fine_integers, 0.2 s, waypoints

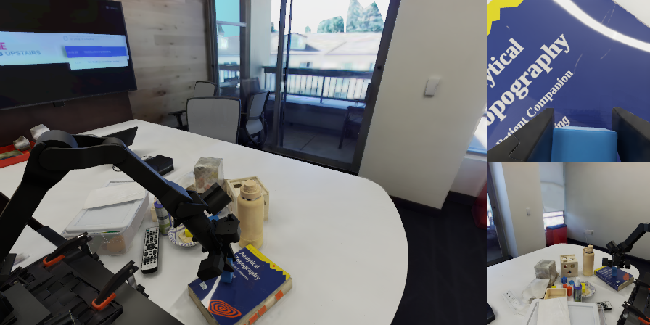R 393 -281 114, 22 -48 -85, -91 -40 -1, 26. Camera 6 -543 644, 78 45 -43, 49 -87 -1
39289,-28078,11382,23152,-15132,6724,2602

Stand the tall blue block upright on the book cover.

39322,-28046,11320,23200,-14994,6824,1653
